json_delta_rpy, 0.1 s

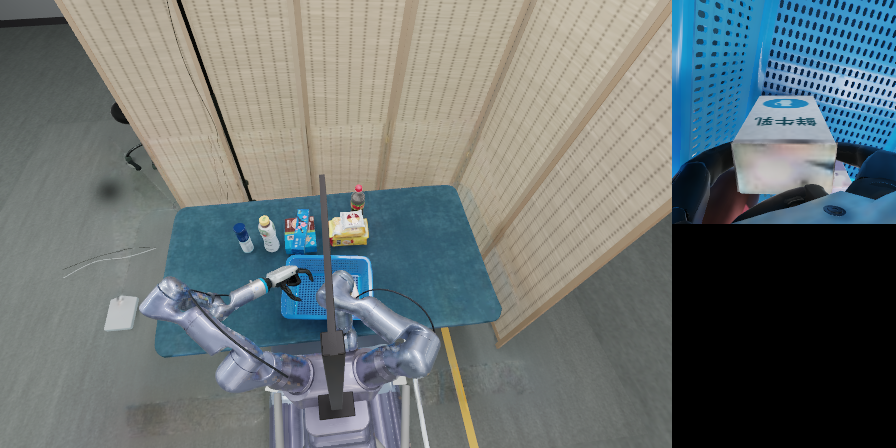R 293 -44 95, -2 -6 -100, 99 14 -3, 61, tips 7 86 128, -1 137 143, -14 79 95, -27 82 77, -43 81 68. L 295 83 202, -47 -77 -43, 84 -54 5, 74, tips 8 80 132, 23 142 144, 25 77 89, 38 78 75, 54 78 64. Camera -197 0 1331, 56 -4 -83, -8 -100 -1

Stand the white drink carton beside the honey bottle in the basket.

{"right": {"grip": 0.41}, "left": {"grip": 0.75}}
